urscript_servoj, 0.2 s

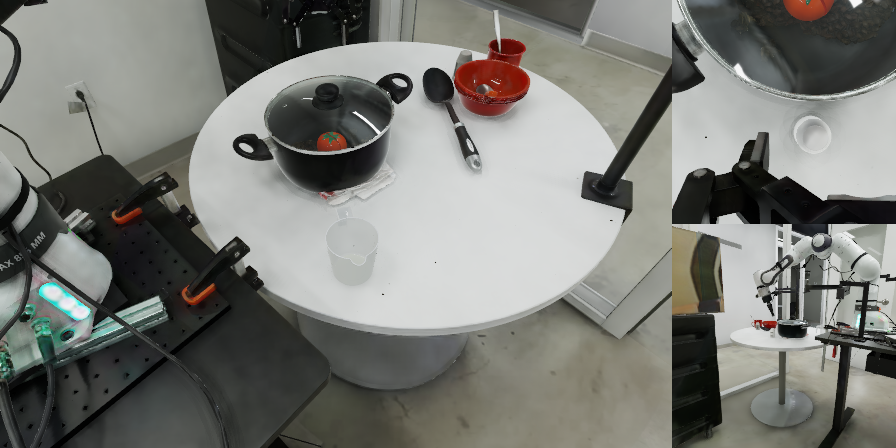R joints 9 47 9 -82 -19 110 -19, 628 145 172, -23 -25 -94, -72 70 -1, 88. Camera 59 -467 582, 45 47 -76, 69 -72 -4
servoj([0.1644, 0.8189, 0.1636, -1.4273, -0.3314, 1.9189, -0.3380])
rq_move(0)

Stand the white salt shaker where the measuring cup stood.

servoj([0.1630, 0.8389, 0.1658, -1.4028, -0.3263, 1.9126, -0.3426])
rq_move(1)
